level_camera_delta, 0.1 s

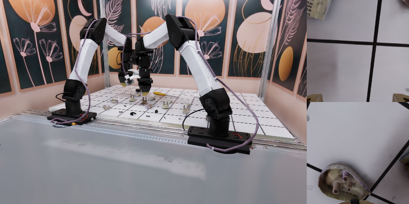R -46 220 909, -2 100 3, -23 -3 97, 4. L -170 208 1113, 0 100 0, -26 0 -97, 41. Camera 295, 0 28 96, 100 0 0

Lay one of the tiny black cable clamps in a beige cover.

R524487499498551500496 L500500500500500500499
